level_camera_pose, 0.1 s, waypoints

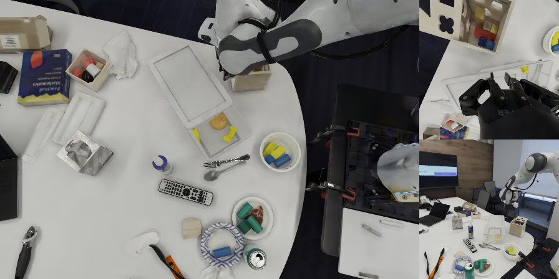R 51 804 465, -2 100 -4, 36 -3 -93, 36. Camera 992, 0 96 26, 100 0 0
R513701366498600496536497407036

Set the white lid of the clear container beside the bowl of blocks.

R508698347501600498538498407044
